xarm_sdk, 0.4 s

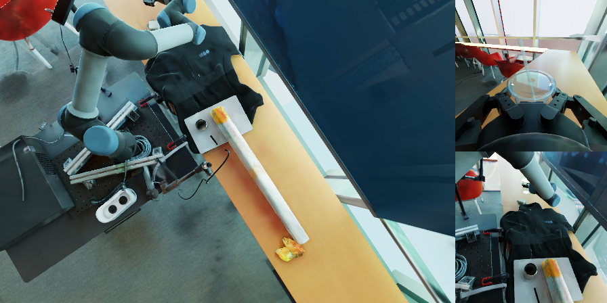R 510 612 117, -42 85 -31, 90 44 0, 85. Camera 367 -390 1302, 5 8 -100, 85 -53 0
arm.set_servo_cartesian([510.4, 611.8, 116.5, -179.1, -72.1, 115.2])
arm.set_gripper_position(848)

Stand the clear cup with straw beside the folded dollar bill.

arm.set_servo_cartesian([510.1, 612.1, 99.6, -179.2, -72.1, 115.2])
arm.set_gripper_position(845)
